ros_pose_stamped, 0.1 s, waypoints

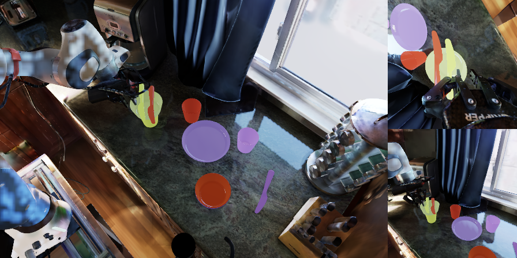R 448 74 141, 18 -14 -97, -78 58 -23, 31. Camera 198 -519 921, 37 38 -85, 72 -69 0
pose: {position: {x: 0.4484, y: 0.0742, z: 0.1415}, orientation: {x: -0.448, y: 0.886, z: -0.106, w: 0.049}}
gripper: {position: 0.0306}

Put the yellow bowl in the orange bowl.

pose: {position: {x: 0.4436, y: 0.0749, z: 0.1397}, orientation: {x: -0.439, y: 0.890, z: -0.110, w: 0.055}}
gripper: {position: 0.0000}
